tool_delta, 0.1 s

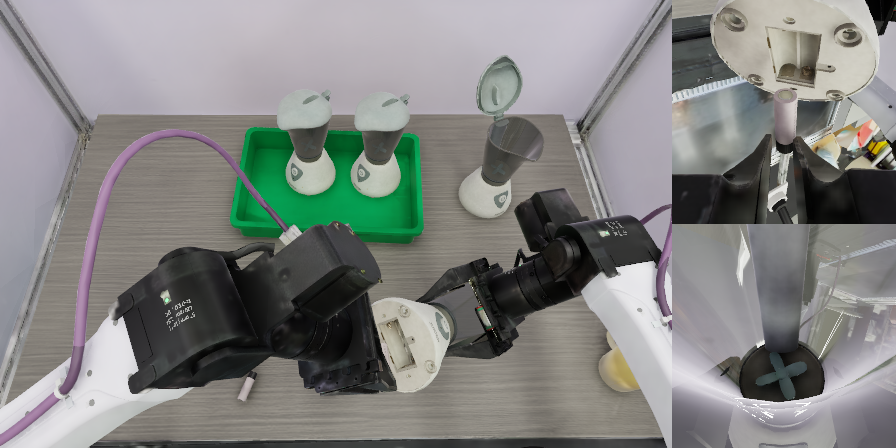R 130 600 195, -71 70 -10, 38 26 -89, 63. L 49 510 112, 56 82 13, 82 -57 8, 13. Camera 850, 0 86 50, 100 -1 0

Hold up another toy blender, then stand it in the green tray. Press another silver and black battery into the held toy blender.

R500500500500500500459 L502497500498501502487
